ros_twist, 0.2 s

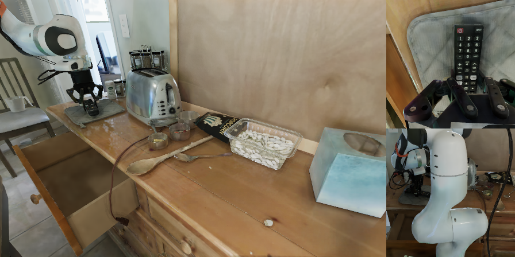R 445 291 27, -1 0 -100, 99 -10 -1, 42. Camera 282 -590 339, 57 66 -48, 75 -66 -1

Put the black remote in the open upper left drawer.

twist: {linear: {x: -0.052, y: -0.018, z: 0.126}, angular: {x: 0.00, y: -0.02, z: 0.12}}
gripper: {position: 0.001}
